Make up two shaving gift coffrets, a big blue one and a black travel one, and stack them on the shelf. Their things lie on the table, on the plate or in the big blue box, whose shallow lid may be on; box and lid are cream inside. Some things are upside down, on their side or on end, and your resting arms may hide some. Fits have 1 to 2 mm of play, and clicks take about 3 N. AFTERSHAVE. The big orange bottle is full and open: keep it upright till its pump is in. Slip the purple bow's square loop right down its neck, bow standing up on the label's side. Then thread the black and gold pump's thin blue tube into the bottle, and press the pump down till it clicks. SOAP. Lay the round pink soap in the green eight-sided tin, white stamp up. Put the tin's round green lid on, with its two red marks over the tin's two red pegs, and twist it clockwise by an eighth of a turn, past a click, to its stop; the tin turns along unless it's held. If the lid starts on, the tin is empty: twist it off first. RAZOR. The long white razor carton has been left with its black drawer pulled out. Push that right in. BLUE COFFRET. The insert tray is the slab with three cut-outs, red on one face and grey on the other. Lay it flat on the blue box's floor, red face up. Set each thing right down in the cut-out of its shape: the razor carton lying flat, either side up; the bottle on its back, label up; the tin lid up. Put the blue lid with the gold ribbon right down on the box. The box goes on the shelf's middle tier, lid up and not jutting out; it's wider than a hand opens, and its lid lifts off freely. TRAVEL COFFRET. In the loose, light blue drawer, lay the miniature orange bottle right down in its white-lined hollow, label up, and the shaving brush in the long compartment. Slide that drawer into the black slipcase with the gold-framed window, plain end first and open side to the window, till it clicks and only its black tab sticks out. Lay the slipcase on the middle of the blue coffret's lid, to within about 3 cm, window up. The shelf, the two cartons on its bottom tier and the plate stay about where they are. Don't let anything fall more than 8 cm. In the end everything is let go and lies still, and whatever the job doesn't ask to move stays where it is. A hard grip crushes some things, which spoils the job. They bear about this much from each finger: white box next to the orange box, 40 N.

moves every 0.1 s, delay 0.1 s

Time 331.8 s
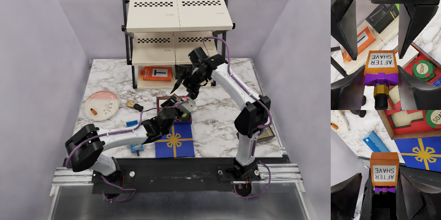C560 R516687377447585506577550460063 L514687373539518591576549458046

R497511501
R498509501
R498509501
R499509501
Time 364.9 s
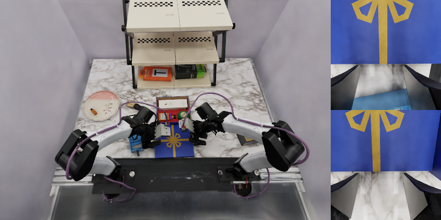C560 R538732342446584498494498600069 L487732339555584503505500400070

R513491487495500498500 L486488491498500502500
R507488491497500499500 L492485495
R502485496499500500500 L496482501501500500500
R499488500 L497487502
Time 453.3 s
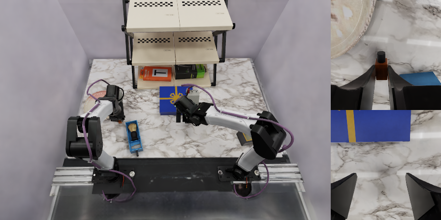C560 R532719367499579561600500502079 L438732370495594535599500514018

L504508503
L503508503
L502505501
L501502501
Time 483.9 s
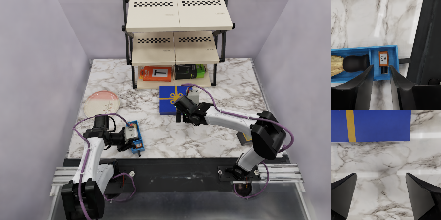C560 R532719367499579561600500501079 L466720331578559521524502403025

hold
hold
R513498495500509498500 L499498498495497501540
R527495491499518496500 L498497494490494502540
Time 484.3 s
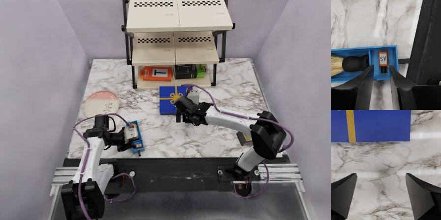C560 R532719367499579561600500501079 L466720331578559521525502403030

R547487486500528495500 L495494495480490508540
R562477483502535496500 L492495495472486514521
R575469482505537497500 L490498495464483522516
R586469481507538497500 L488503494458479527506
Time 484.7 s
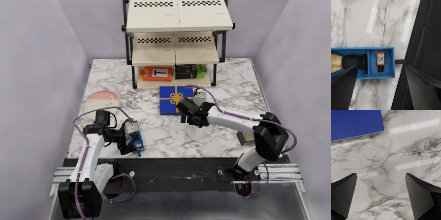C560 R542717362514580558598497480079 L466715331575565516530489405080

R595479478506537495500 L486507494458474533500
R599491474503535493500 L484507495461471538500
R596498474501533493500 L483506496469468542500
R591500475501530493500 L482504498477467544500
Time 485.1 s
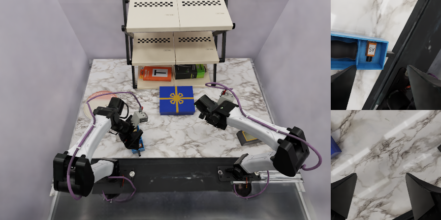C560 R567709358534576555585501447079 L467715330555584495550463421083

R588502477502531494500 L481503500485464546500
R588505477502531494500 L480503503491462548500
R587509478503536494500 L481503505501460548500
R585513478503538494500 L481502508509459548500
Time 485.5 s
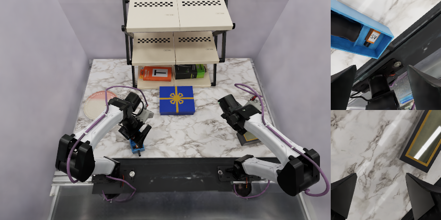C560 R594709353552574542560503420079 L466715330522597489579475444083

R569518483502532494500 L482501510520459545500
R555522487500526495500 L483500514529459542500
R534522492498514496500 L484500516537462535500
R521522494497507497500 L485499518543464529500
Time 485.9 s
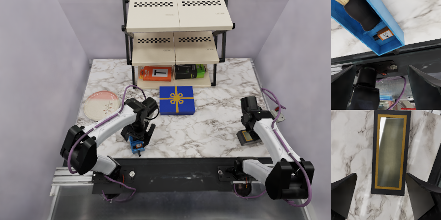C560 R615714347566572522527504404079 L466715330488599501595512471083

R512517495496502497500 L486498518547469521500
R508513495496500497500 L486499517548473516500
R505508496496500497500 L484499515548478509500
R504507495496500498500 L484497517549481504500
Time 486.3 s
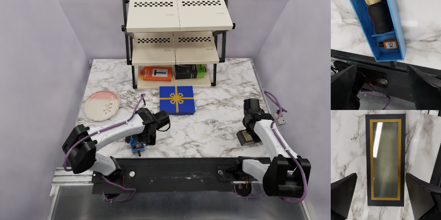C560 R618718346567572519524504403079 L468716331467590528594533502083

R504506494495500498500 L486494519550483497500
R504505494495500498500 L490493522551486493500
R504505494495500498500 L493493522551489487500
R504505494495500498500 L496493521551492483500
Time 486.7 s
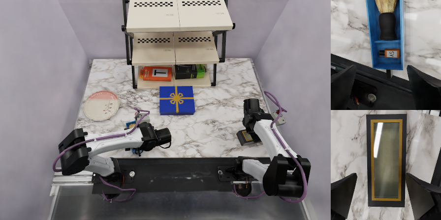C560 R618719346567572519524504403079 L466717330464576554593526525083

R504505494496500498500 L498499518543498483500
R503503495497501498500 L499505516536502485500
R502501498 L497507515526502492500
L496506515520502497500
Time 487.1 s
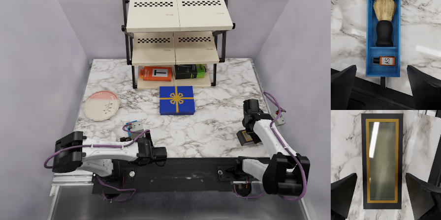C560 R619720345568572516524500403079 L466721330472562573595506532083

L497500516516501499500
L495498515514502501500
L495495514513503502500
L494494513512503503500
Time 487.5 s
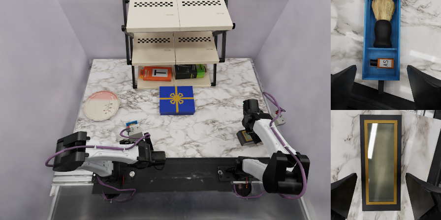C560 R620720345569571515523498403079 L466723331473559576594500533083

L494493513512503503500
L494493513512503503500
L493493513512503504500
L495492512511502503500
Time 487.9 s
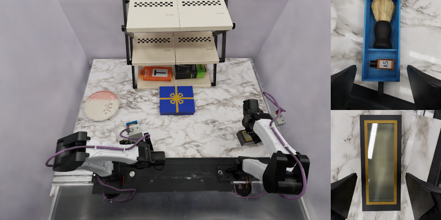C560 R620720345569571515523498403079 L465724331473558577595500533083

L498491510510502502500
L500492508508502501500
L499494506506502501500
L498496504503501502500
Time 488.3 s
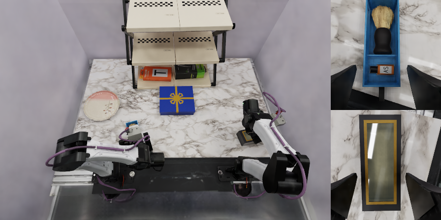C560 R620720345569571515523499403079 L465722333474552581595499531083

L499498502
hold
R500498501
hold
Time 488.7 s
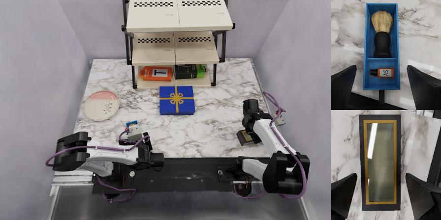C560 R620720345569571515523499403079 L465722334474550583595499530083

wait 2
R501501502501499500500 L501502501
R501503505502499500500 L502504503
R502504507503498500500 L503507504499501499500
R501504507503498500500 L504507504
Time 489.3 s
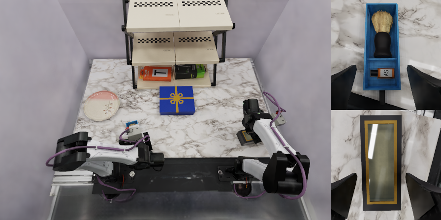C560 R620720345569571516523500403079 L465722334474550583595500530083

R502508504 L503508505
R503511501 L502508505
R503514499 L501509505
R503517497 L502509505
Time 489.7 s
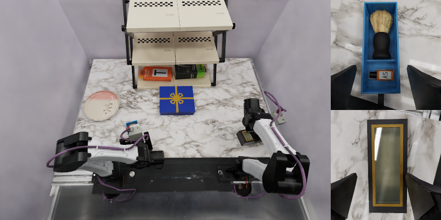C560 R620719348569570519523503403079 L465724335474550582595500530083

R502518497497498501500 L503509506
R502517497497498501500 L503507506501501497500
R501518498497498501500 L503507506501501497500
R501520497497498502500 L503507506502501497500
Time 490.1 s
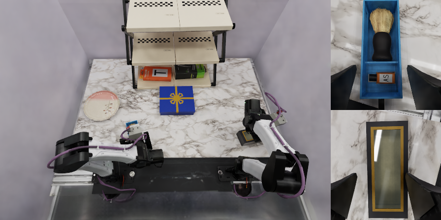C560 R622721348570569519522504403079 L464727336474551582595501530083

R501519497497498502500 L503506506502500497500
R502520496497498502500 L503506507502500497500
R500500500500500500500 L500500500500500500500
R500500500 L500500500
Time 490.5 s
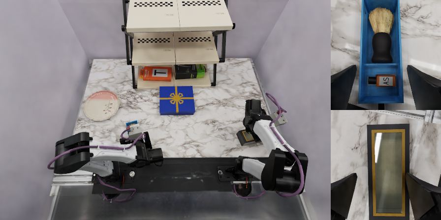C560 R623722349571568519522504403079 L464728337474551582595501530083

hold
L502499500
L503499501
L503499501
